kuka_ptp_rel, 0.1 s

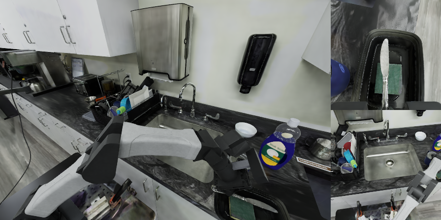R joints -48 145 128 -38 16 22, 372 -463 242, 16 -59 -79, -97 -26 0, 11. Camera 73 -404 721, 72 46 -52, 52 -85 -3

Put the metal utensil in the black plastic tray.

PTP_REL {A1 0.02, A2 0.34, A3 0.69, A4 -0.56, A5 0.08, A6 0.25}
GRIP(0.0)
